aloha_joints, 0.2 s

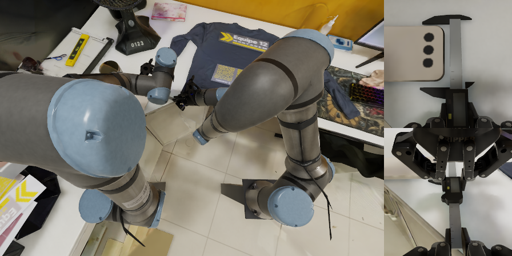R joints -46 -134 -125 40 111 -16, 482 103 11, 28 76 -59, 94 -34 0, 16. L joints -97 -112 -119 -36 107 -76, 514 193 18, 10 29 -95, 94 -34 0, 28. Camera 73 1 759, 31 1 -95, 2 -100 -1
[-1.688, -1.947, -2.072, -0.625, 1.875, -1.331, 0.32, -0.809, -2.342, -2.174, 0.690, 1.940, -0.287, 0.18]

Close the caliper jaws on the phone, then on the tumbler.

[-1.669, -1.944, -2.081, -0.613, 1.875, -1.313, 0.00, -0.807, -2.337, -2.182, 0.697, 1.937, -0.285, 0.00]
